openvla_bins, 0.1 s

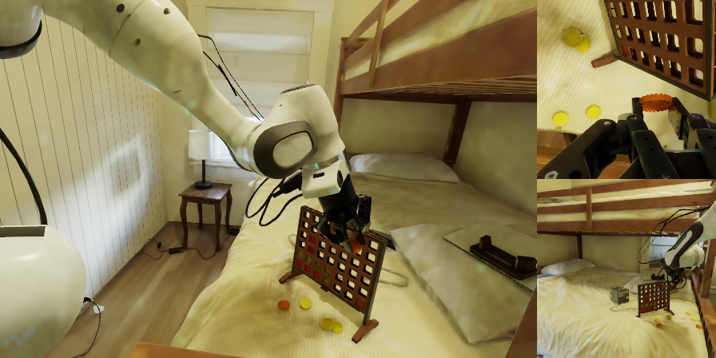R 186 140 564, 39 86 32, 84 -48 26, 30. Camera 641, 5 -95 -30

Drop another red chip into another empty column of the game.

129 123 129 137 138 133 0
